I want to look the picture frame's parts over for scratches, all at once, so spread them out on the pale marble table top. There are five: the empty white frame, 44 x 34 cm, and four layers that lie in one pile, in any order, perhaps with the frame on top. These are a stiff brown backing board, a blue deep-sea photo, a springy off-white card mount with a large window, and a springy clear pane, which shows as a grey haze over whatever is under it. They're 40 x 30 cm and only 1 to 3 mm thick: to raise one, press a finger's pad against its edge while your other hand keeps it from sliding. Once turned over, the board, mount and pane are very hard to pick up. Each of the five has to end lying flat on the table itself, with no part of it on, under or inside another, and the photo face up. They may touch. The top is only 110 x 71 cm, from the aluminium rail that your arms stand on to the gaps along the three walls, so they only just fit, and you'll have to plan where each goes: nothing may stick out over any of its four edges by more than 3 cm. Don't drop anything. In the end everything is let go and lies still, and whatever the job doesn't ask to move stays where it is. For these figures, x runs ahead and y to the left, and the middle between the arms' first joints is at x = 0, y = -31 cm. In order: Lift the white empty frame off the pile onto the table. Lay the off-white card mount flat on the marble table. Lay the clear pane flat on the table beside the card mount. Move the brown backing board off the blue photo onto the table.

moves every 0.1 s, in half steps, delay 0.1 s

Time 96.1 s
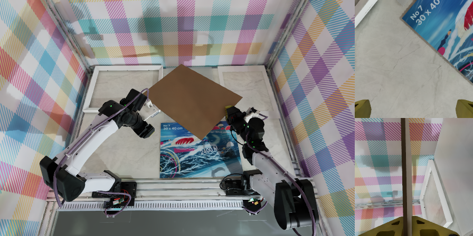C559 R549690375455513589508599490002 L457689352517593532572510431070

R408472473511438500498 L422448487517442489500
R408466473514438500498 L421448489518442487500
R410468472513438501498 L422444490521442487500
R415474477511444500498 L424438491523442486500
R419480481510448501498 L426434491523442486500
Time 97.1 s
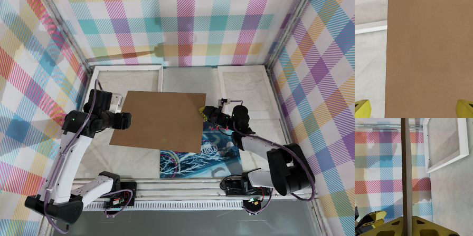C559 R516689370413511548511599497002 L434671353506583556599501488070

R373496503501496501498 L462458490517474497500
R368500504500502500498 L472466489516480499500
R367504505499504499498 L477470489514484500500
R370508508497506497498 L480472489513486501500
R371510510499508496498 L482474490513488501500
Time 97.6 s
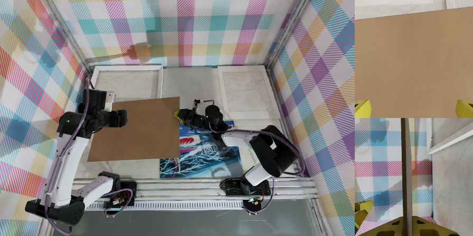C559 R490690366408513537514599499002 L431669353503581559600499496070

R370516508499506493498 L482472490513488501500
R368524504497504492498 L482472490513490501500
R388530504496504490498 L484476493511492503500
R407534503497504489498 L489484494507494501500
R436528504497506492498 L493496499
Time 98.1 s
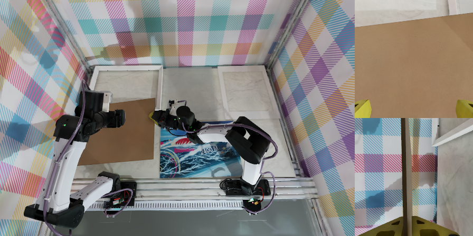C559 R460692365407515534516599501002 L429666351501578563600499500070

R452522506499504493498
R475516506500504494498
R486512506499504496498
R493510504499504496498
R494510503
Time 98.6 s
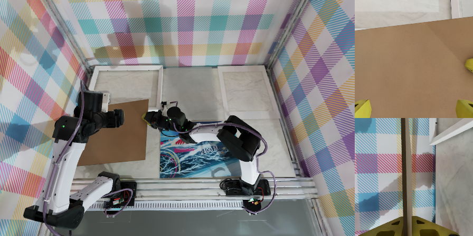C559 R453694365407517534518598500002 L428665351499578563600500501070

R493508501
R493508501
R493506501
R496508501
R500506500
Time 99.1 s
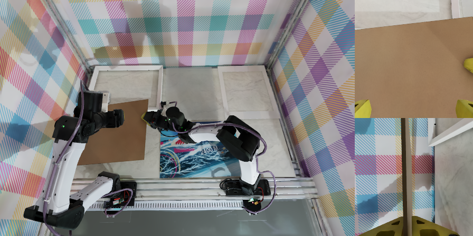C559 R452694365408518535519598500002 L428665351499578563600500502070

R500504500
hold
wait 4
R486504503506500492498
R475508506510502484498
R472522506510502487498
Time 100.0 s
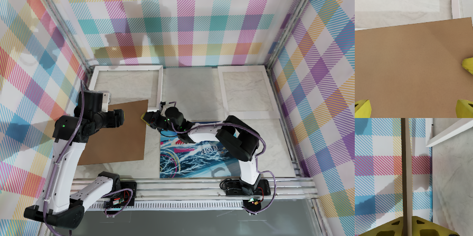C559 R451695365409519535521598501002 L428665351499578563600500502070

R480538503508502494498
R497556503504500501498
R504554504504500507498
R516556501503502506498
R525562500500502503498
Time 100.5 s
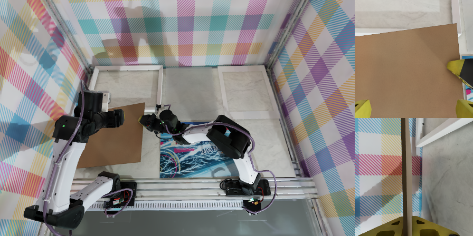C559 R447705365409523536525597503002 L428665351499578563600500502070

R531574500497502497498
R527558501
R525558500496502493514
R530568501497502486510
R534588500494502475523
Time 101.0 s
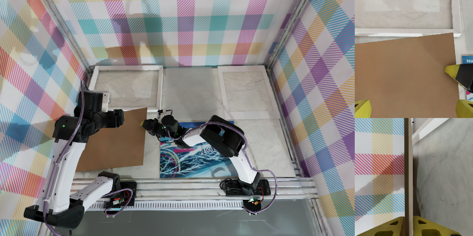C559 R448713365409523536525597502009 L428665351499578563600500502070

R540608497492502463514
R541608496492502455525
R541604496492502449517
R538590496493502448523
R531570497497500449514
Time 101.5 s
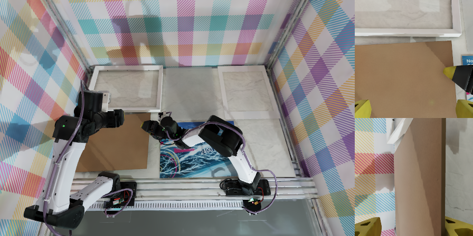C559 R450722364413535535538593501047 L428665351499578563600500502070

R528544503502500456516
R531526503504500462509
R538514499504498467507
R545504497504498473500
R564508493497498472500
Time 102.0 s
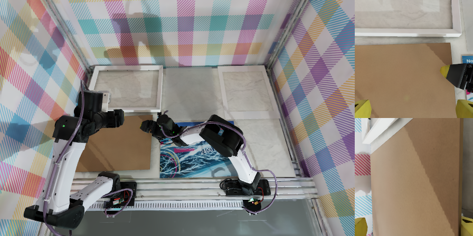C559 R452726365420548535552585502067 L428665351499578563600500502070

R581510490494500472500
R582470497499502482488
R581432507503504492488
R561442507503502494493
R548476497499500493500
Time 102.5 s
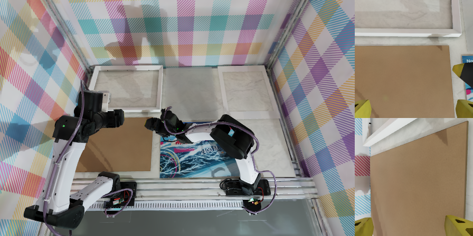C559 R458720366422551536556583503056 L428665351499578563600500502070

R541528487493498484500
R540552483489498480500
R540552483489498480500
R540552483489498480500
R534542486490498482500
